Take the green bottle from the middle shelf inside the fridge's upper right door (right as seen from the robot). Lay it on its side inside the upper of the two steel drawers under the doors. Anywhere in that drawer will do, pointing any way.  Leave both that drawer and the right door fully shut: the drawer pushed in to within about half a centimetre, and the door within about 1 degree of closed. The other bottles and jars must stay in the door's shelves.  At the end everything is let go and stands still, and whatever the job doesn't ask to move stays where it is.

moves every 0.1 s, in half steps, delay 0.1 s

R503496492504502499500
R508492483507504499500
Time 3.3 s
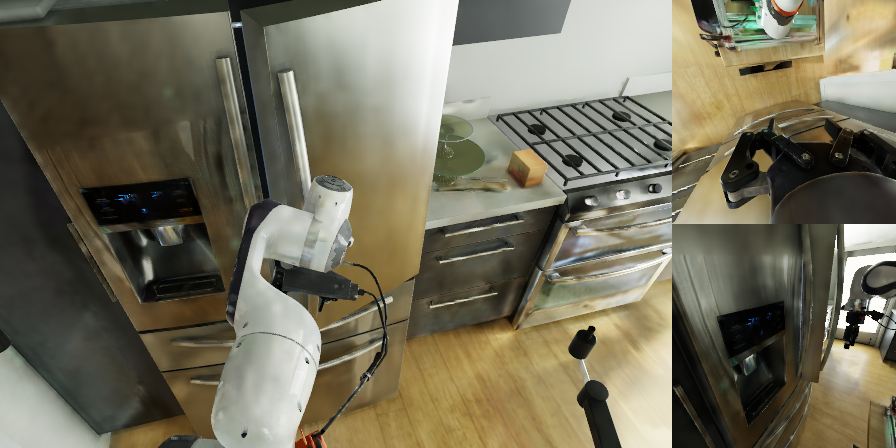C542 R477708397475597493403475501088e472644284

R520482458520510494491
R531472432531516494491
R531454426545524486484
R525442426555530479490
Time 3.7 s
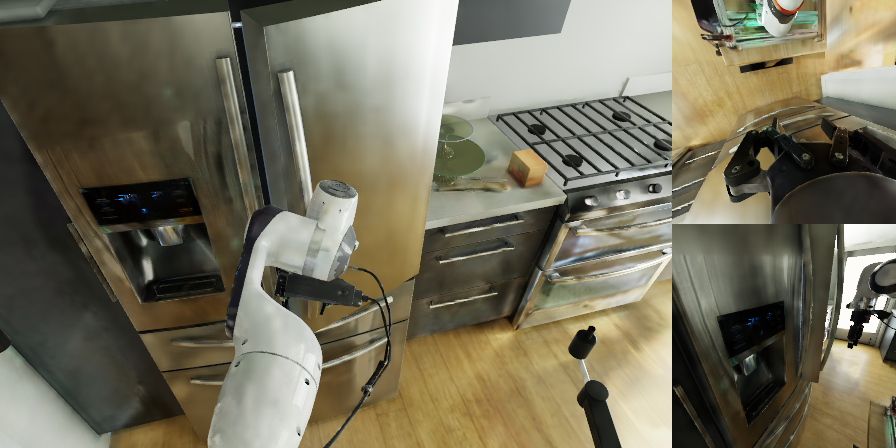C542 R480705393476597500403476503077e471647277

R507434453558536470487
R494432477559542466495
R484432507558544462490
R483434528555546459494
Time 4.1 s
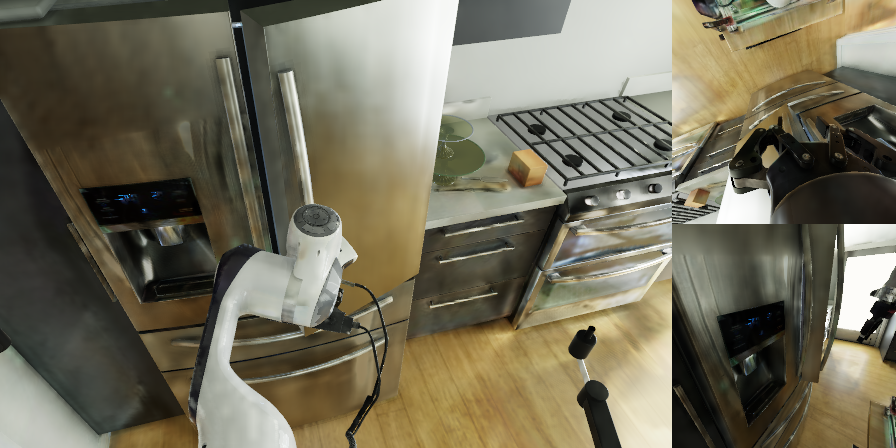C542 R481694388491595529402486514063e463659256

R483434542552548459488
R486432551549550459494
R493430555551550460489
R500426559551550460494
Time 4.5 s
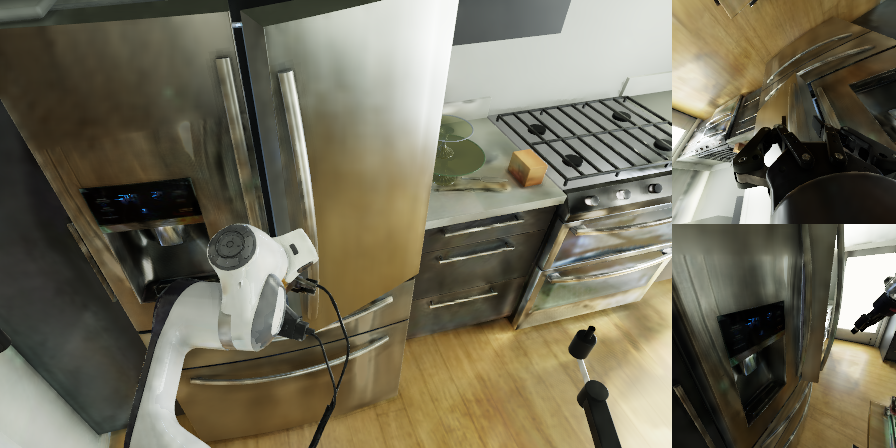C542 R477682396518583552406498535051e452668249

R512424562552548462494
R520420565551546463500
R531426562549542467500
R536432558545538472500
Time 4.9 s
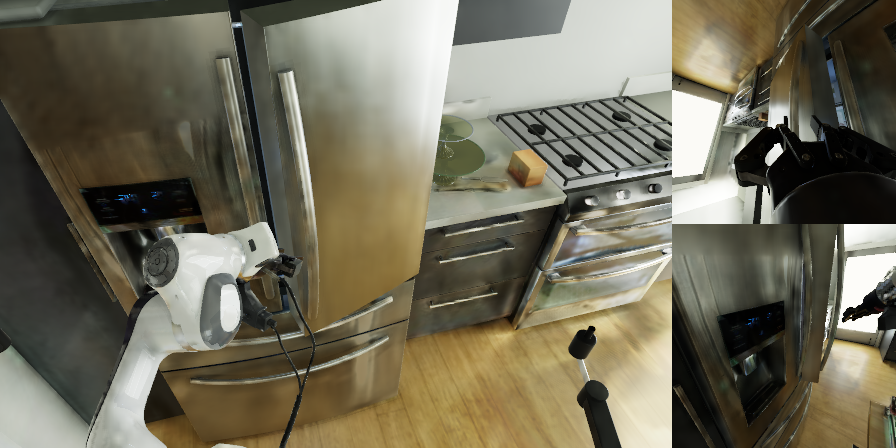C542 R476671406545562564417503555045e436670252

R533450544534528477500
R527462530525522483500
R517476514516512490500
R509484506510508493500
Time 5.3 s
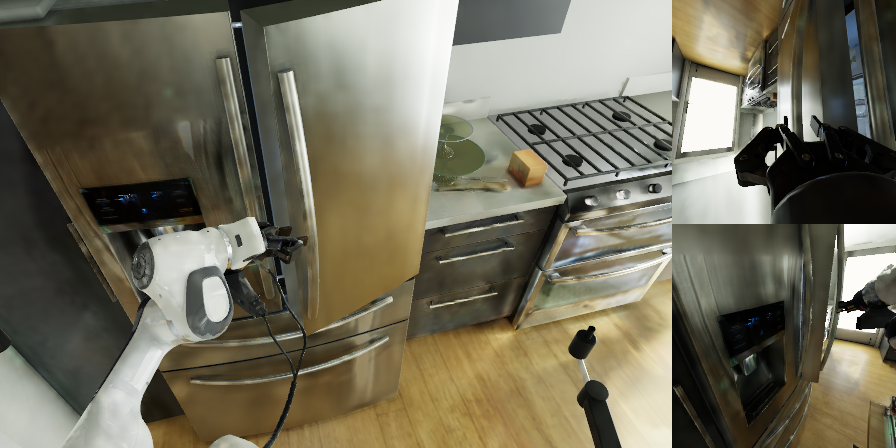C542 R480664413559546566426500567045e423671259

R506488500506504494500
R503490500504502496500
R504490499504502496500
R504490499504502496500
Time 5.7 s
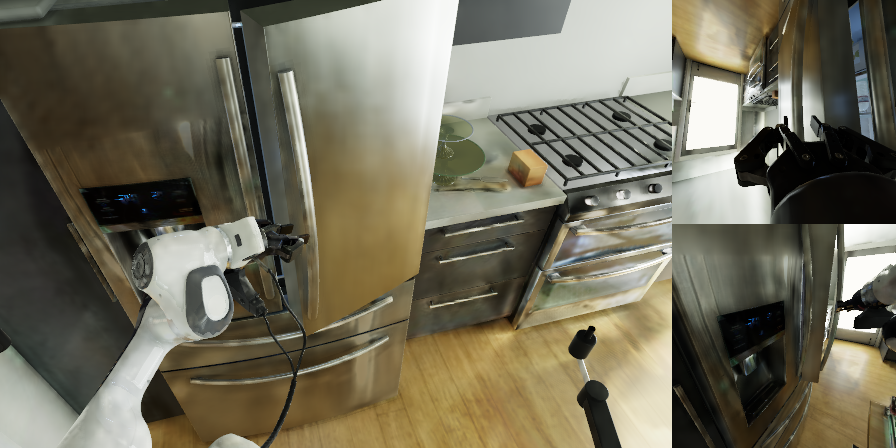C542 R480663414561544566426500568045e422672260

R504492499
R503496497
hold
hold
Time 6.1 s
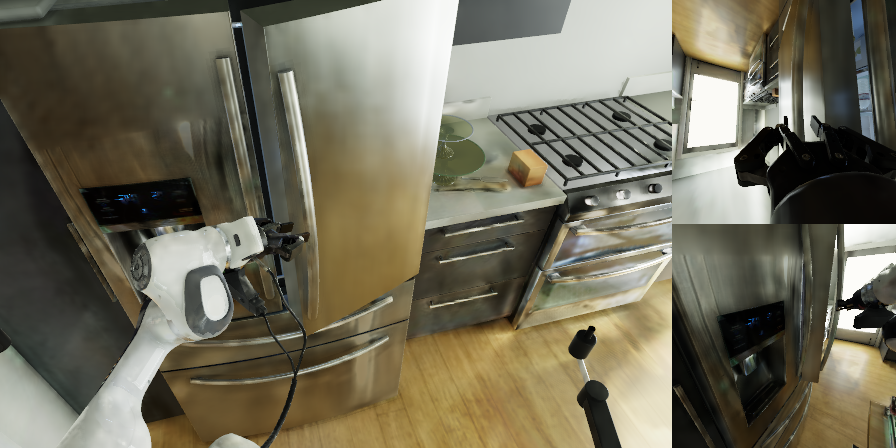C542 R480662414562543566427500568045e421672261

hold
hold
hold
hold
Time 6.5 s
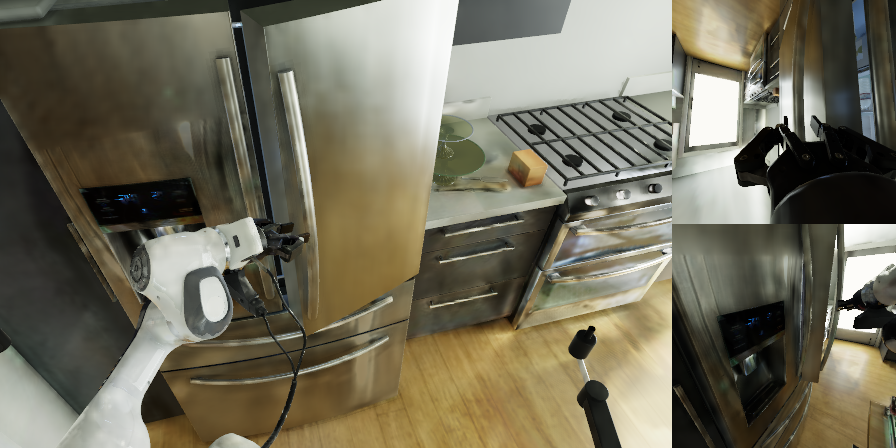C542 R481662414562542566427500568045e421673261

hold
R509506508
R517512517
R535524535
R550536555499502501500
R550538558
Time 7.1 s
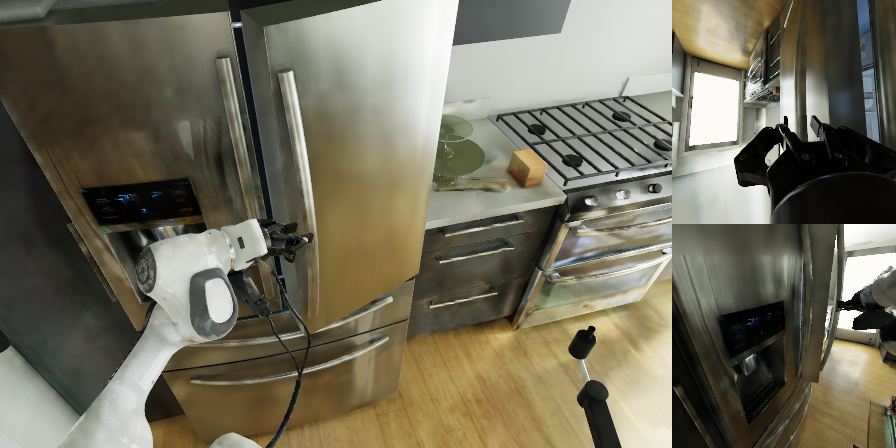C542 R483664415563541566427500569045e420672262

R541534555
R534522534
R500500500500500500500
R500500500
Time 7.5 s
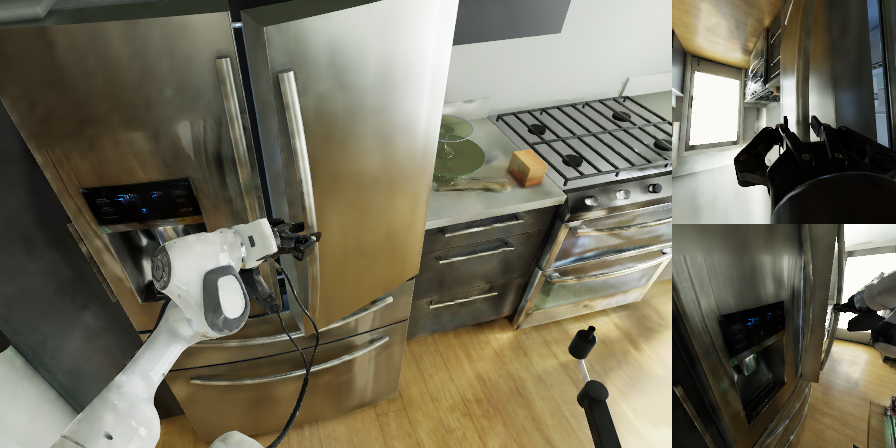C542 R487667419563540566428500569045e419670266

R496496496
R496498496
R496500496
R497500497
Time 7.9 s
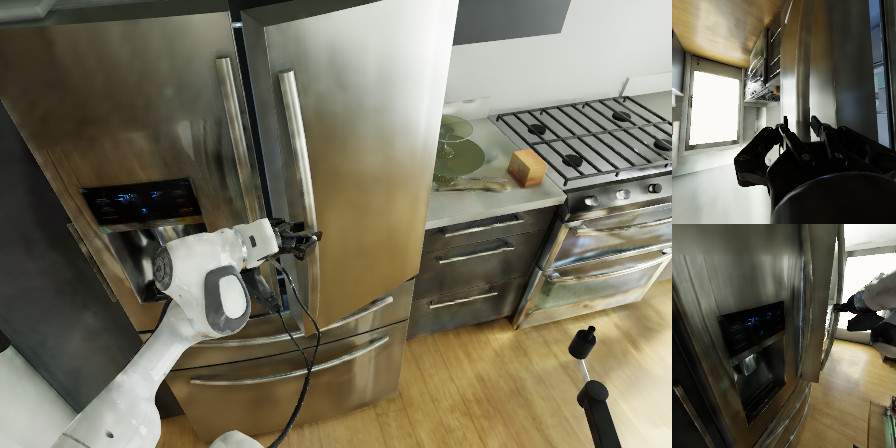C542 R487666419563540566428500569045e419669266

R497500497
R493502501497500503500
R492504506496500504500
R496508513494500506500
R501512518494500506500
R506514525494500506500
R510516530496500504500
R514510523
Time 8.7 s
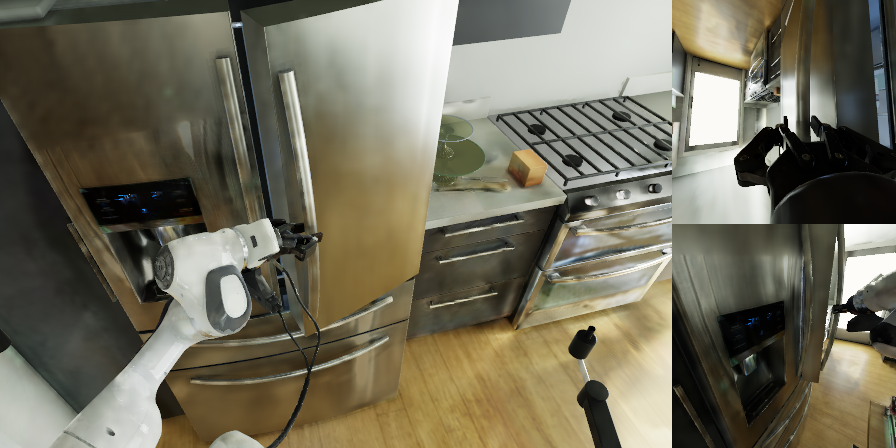C542 R487668420563541566428501569045e419669267

R518502513
R523496506500498503500
R528496497
R540496486500494503500
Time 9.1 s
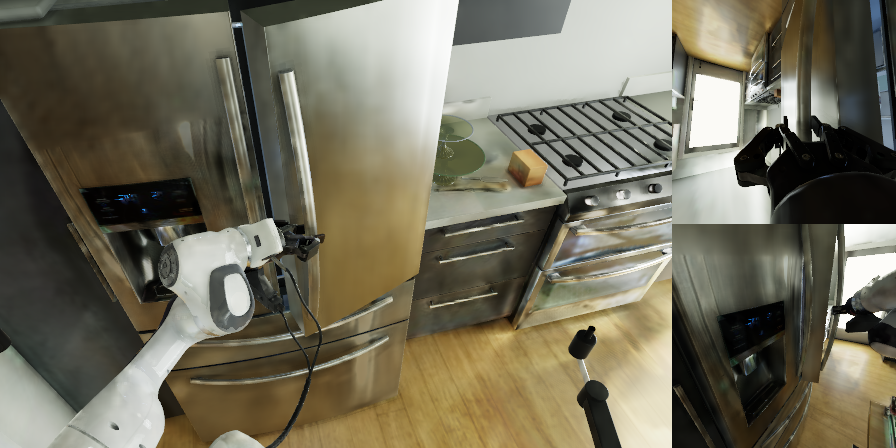C542 R488669420563542565428501569045e419668267

R548496477499490501500
R565498463497484500500
R578498453499480499500
R599500440499474499500
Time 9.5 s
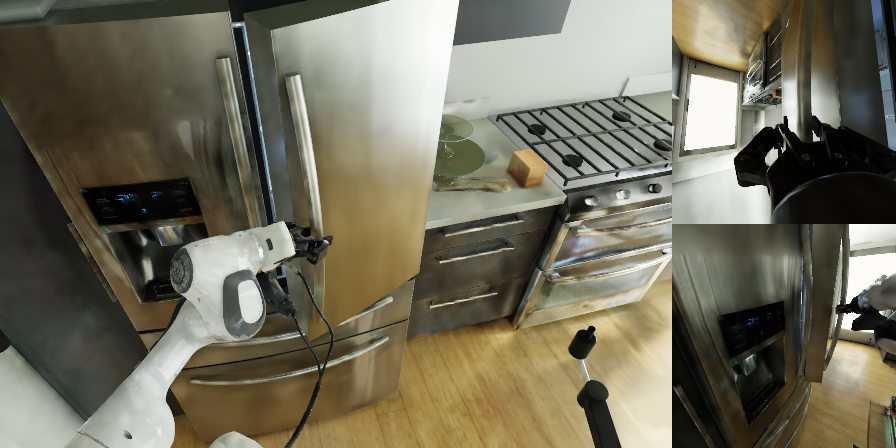C542 R494669417560543568425499566045e423667264

R614500430499470499500
R627502426499466499500
R634502427500464497500
R630502440500466497500
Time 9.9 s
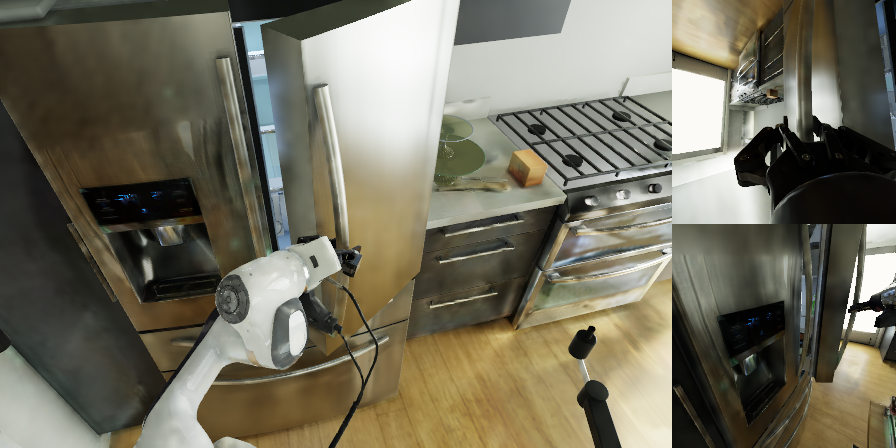C542 R509668408549544575417499555045e436667256

R623504450500466497500
R602504466500470497500
R582502477500472497500
R555498490499478496500
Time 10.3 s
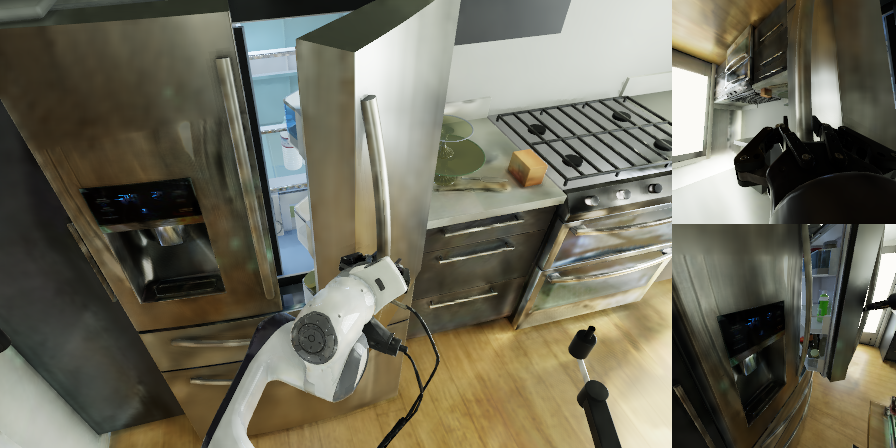C542 R528669399538543582410498543045e451669248

R537496497499482496500
R516490487497488497500
R501484476496492499500
R487468445496494499500
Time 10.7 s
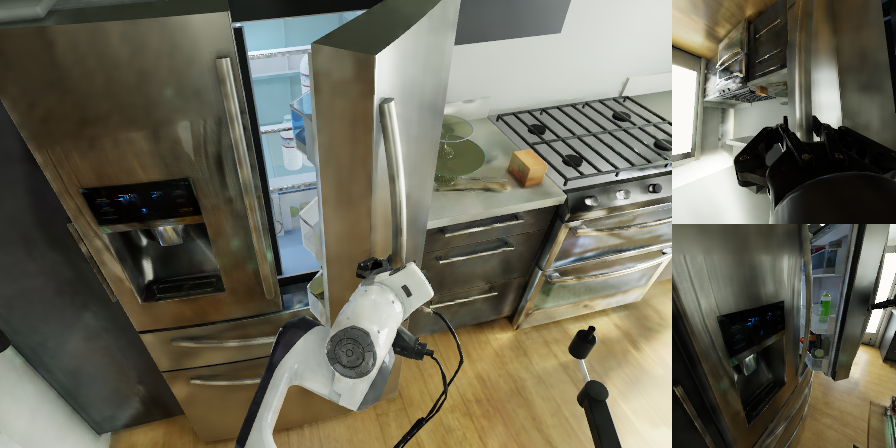C542 R533669398533542585407498537045e458671245

R476454417497496497500
R459446405
R443446404499502496500
R405456442500510497493
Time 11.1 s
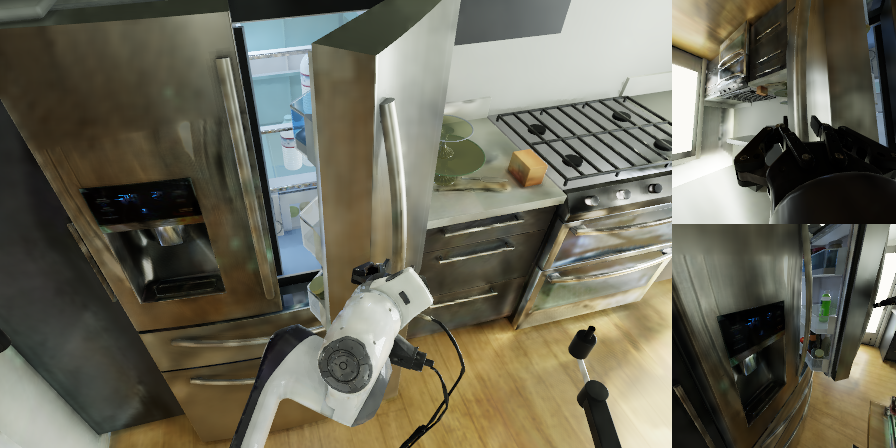C542 R529662388533542585407499536045e455679240

R374466482500520500493
R356480526500528500488
R356492554499534501493
R369500575499536504485
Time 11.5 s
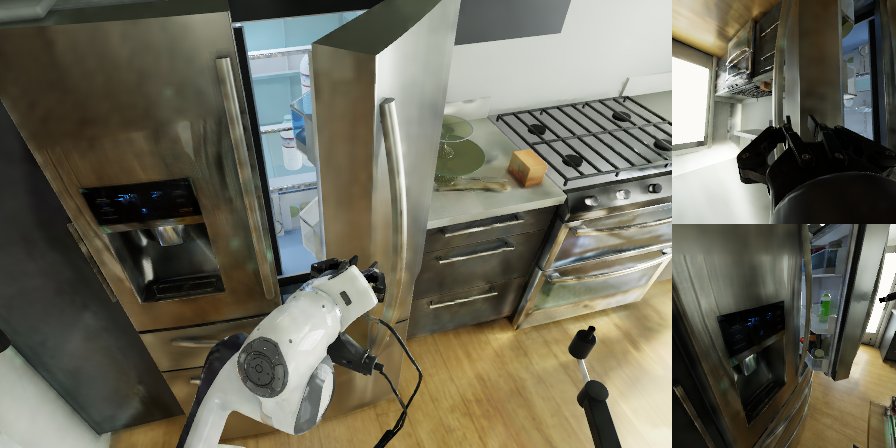C542 R510654385542539582411502545034e442687239

R382500588500538506490
R393496602500536506483
R397488615500536506491
R404484619499534507484
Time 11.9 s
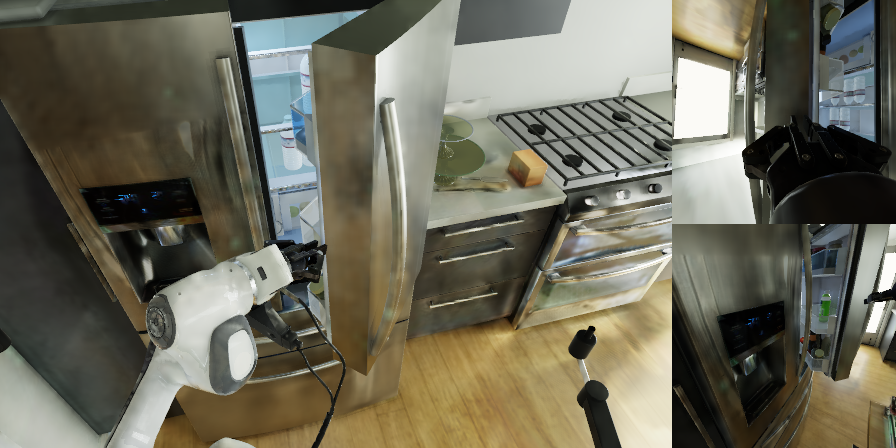C542 R490654396558536573421502562015e426685248

R407484619499532507492
R430486599499524510491
R448488578497516511500
R470490550497508511500
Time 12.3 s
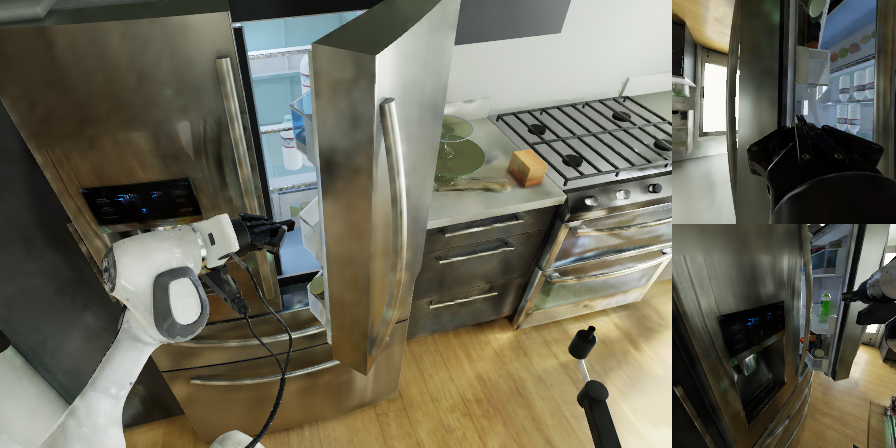C542 R477652410570534563433503574001e413680262

R483494531497502511500
R489498520497498511500
R492502514497498511500
R493502513496498510500
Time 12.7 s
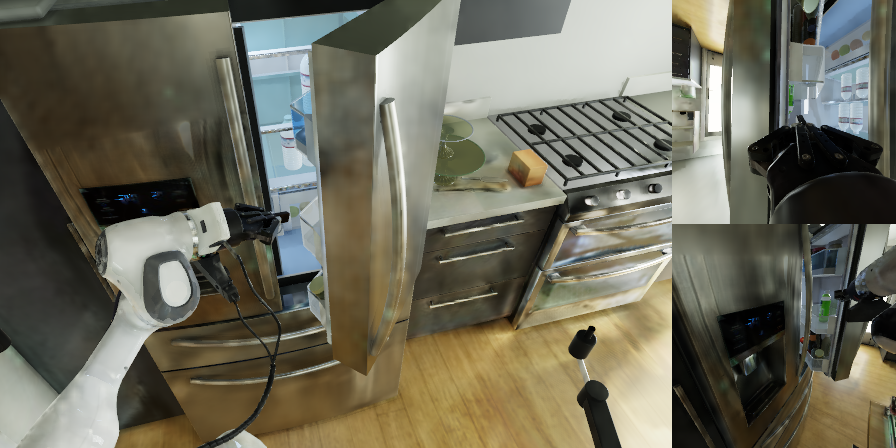C542 R475651414572534561435502576000e411677267

R493502513496498510500
R493502513497498508500
R496500510497498506500
R500500506
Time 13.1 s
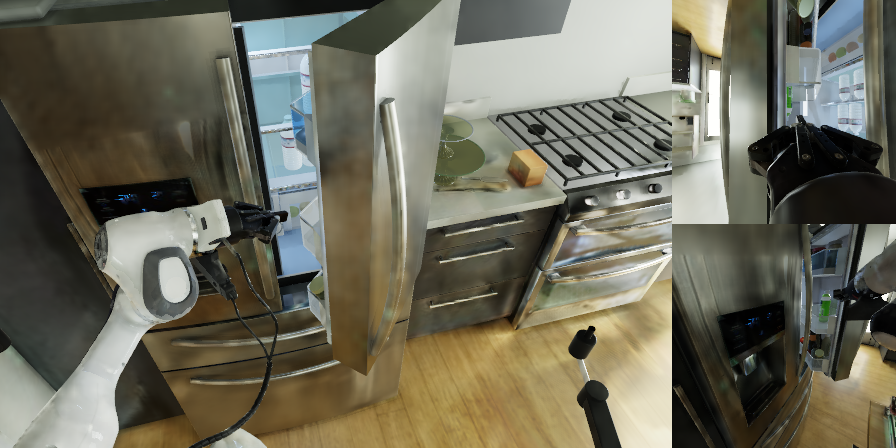C542 R474651415570537561435500576000e411676268

hold
hold
R503498497
R501498496
